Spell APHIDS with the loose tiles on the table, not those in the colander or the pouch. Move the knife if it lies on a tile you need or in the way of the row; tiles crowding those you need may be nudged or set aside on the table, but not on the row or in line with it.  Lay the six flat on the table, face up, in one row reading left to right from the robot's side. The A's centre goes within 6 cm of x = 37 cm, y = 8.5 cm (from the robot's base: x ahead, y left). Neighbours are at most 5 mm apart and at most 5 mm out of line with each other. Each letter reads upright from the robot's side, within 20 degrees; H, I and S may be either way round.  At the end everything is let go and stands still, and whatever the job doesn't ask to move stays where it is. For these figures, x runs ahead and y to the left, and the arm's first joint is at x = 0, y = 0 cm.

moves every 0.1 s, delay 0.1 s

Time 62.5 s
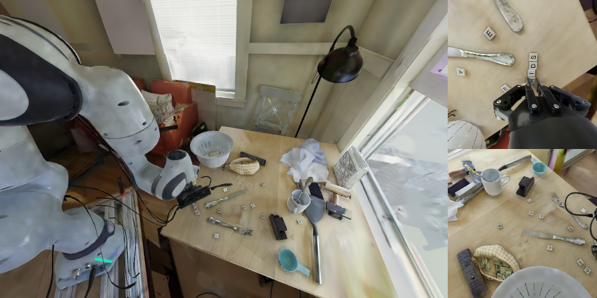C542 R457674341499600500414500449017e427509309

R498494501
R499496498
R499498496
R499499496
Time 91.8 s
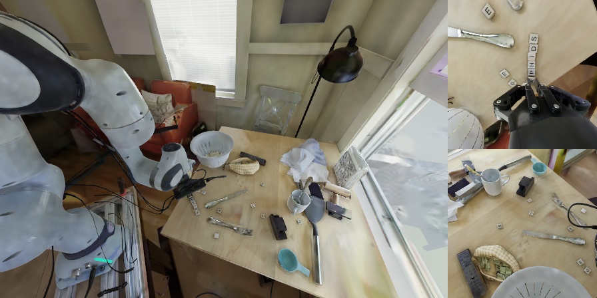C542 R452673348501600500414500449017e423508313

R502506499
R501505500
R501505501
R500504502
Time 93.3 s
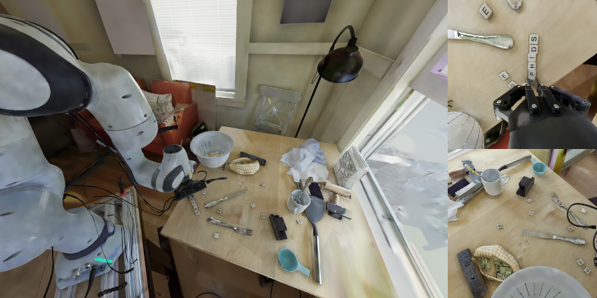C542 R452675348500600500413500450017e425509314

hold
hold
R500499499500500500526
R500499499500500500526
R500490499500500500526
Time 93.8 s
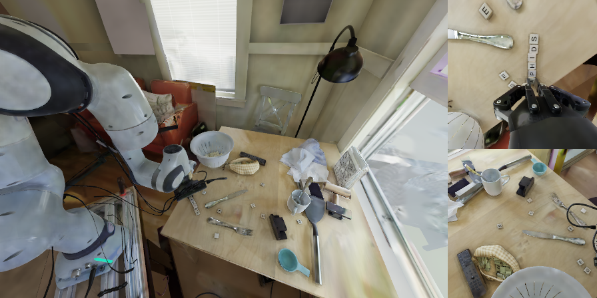C542 R452675348500600500413500450025e425509314

R500481499500500500518
R500460499500500500509
R500441497
R499430492
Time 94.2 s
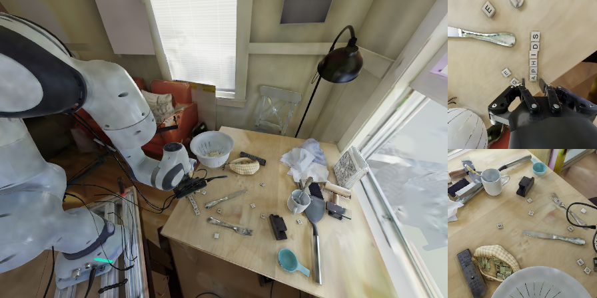C542 R453669352499600502413500451043e420506310

R496427486
R493443482497498499500
R491461481497498499500
R491479482497498499500
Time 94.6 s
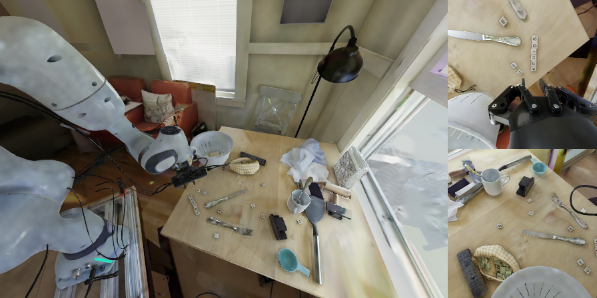C542 R454652353500600502413501451043e405498302

R491491483497498500500
R492497486498498501500
R493498488
R495498490
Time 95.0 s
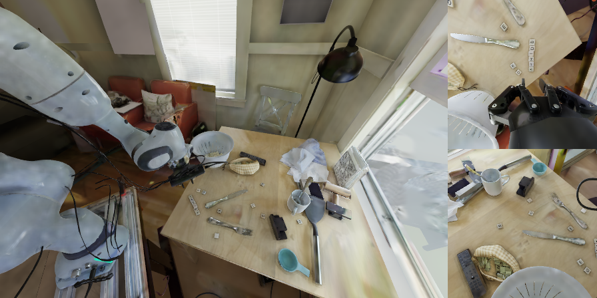C542 R453650351501600501413502451043e399496301

R495497491
R496497492
R497497494
R498497496
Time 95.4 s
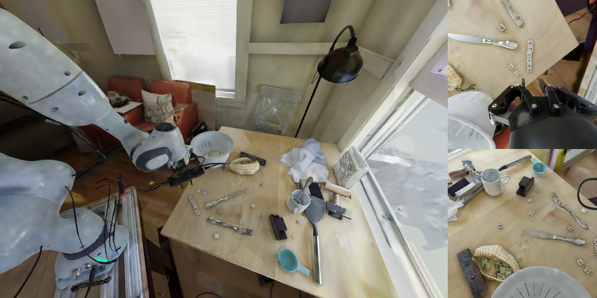C542 R452650349500600501414500450043e398496301

R499498499
hold
hold
hold
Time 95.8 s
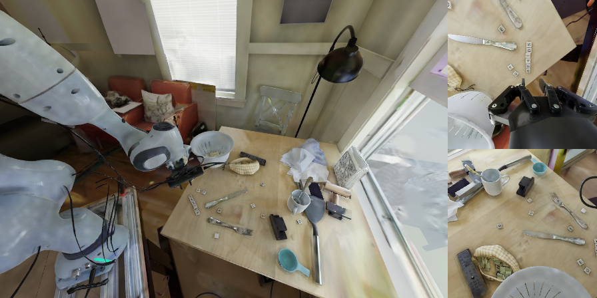C542 R452649348500600500414500449043e396496301

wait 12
R502500501
R502500501
hold
hold
hold
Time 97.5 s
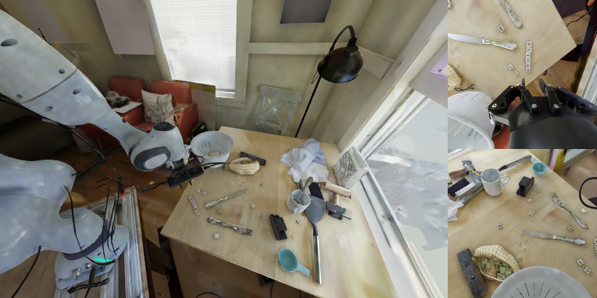C542 R452650349500600500414500449043e397496301

hold
hold
hold
hold
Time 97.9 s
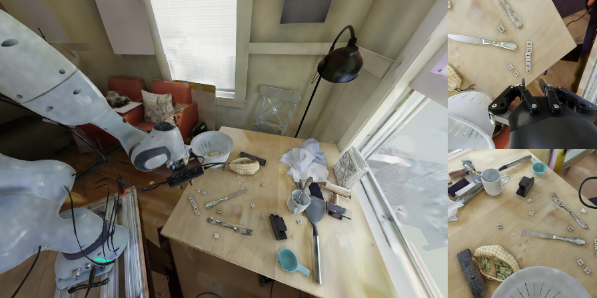C542 R452650348500600500414500450043e397496301

hold
hold
hold
hold
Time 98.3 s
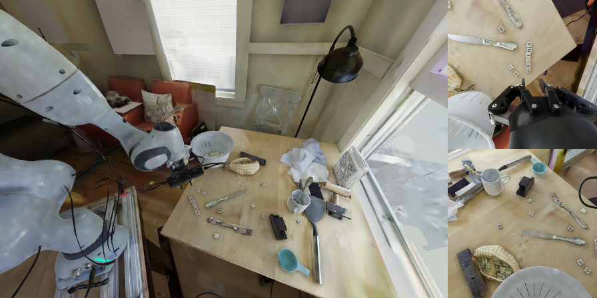C542 R452650348500600500414500450043e397496301

hold
hold
hold
hold
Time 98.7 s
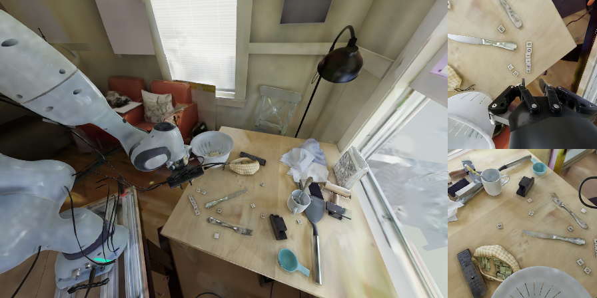C542 R452650348500600500414500450043e397496301

done
